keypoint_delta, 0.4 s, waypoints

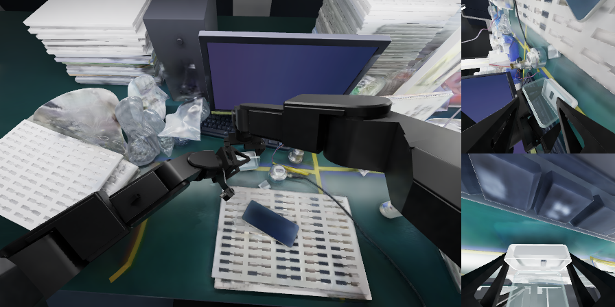R 44 590 318, 3 93 -38, 99 1 11, 89. L 31 525 260, 81 50 29, -48 86 -17, 60. Base. Camera 606, 0 87 50, 100 1 0

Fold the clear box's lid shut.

R501497501507504505498501503 L500500500502496501498504500
